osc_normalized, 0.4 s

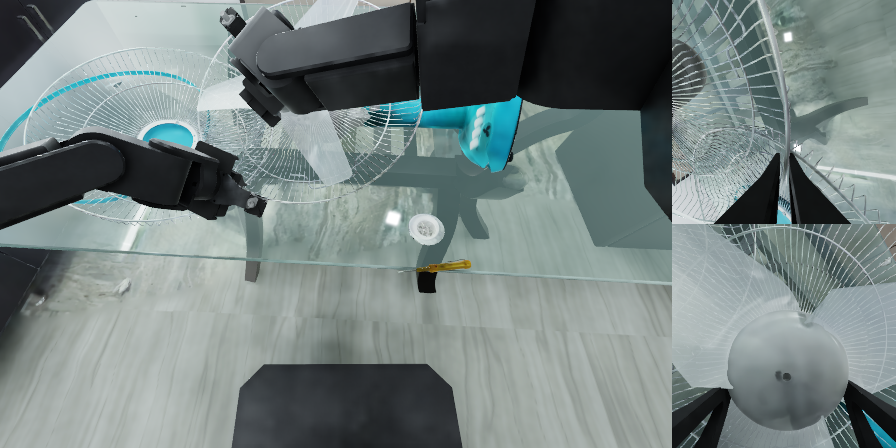R 671 96 164, 65 -5 -76, 51 -71 48, 88. L 538 194 71, 52 -24 -82, -72 39 -57, 7. Base. Camera 218 23 488, 50 0 -86, 0 -100 -1

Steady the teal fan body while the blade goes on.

[0.011, -0.019, 0.004, 0.004, 0.005, -0.009, -0.19, 0.000, 0.000, 0.000, 0.000, 0.000, 0.000, 1.00, 0.000, 0.000, 0.000]
